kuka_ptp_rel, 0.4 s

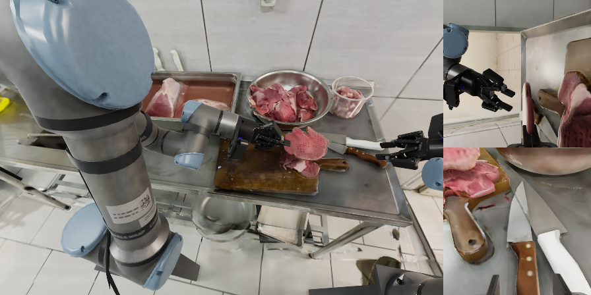R joints -94 -106 -144 1 134 -61, 414 -363 327, 31 67 -67, 91 -42 0, 52. L joints -98 -110 -141 3 22 156, 347 -51 404, 0 -94 -34, -1 34 -94, 3. Camera -51 21 919, 56 19 -81, 20 -98 -10

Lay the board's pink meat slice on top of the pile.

R: GRIP(51.8)
L: PTP_REL {A1 -0.04, A2 -3.48, A3 0.78, A4 2.81, A5 0.02, A6 -0.11}
L: GRIP(0.0)
